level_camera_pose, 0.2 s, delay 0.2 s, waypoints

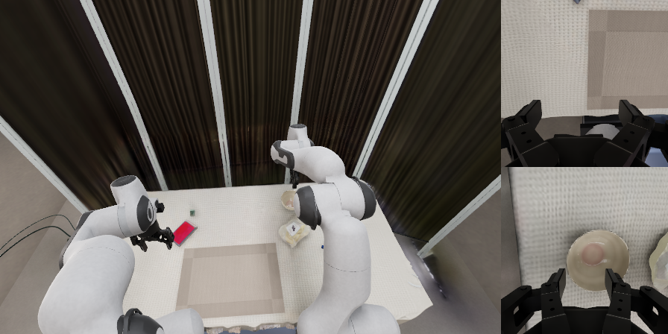R 193 939 799, 2 99 -16, 5 -16 -99, 46. L -380 827 397, 4 99 -17, 100 -3 6, 85. Camera 1086, -3 71 70, 100 4 0
R548735450502599484505484401046 L405707349504599483600497506085

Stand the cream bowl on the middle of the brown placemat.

R546739458500599483504483401046 L402707350501598481600500506085
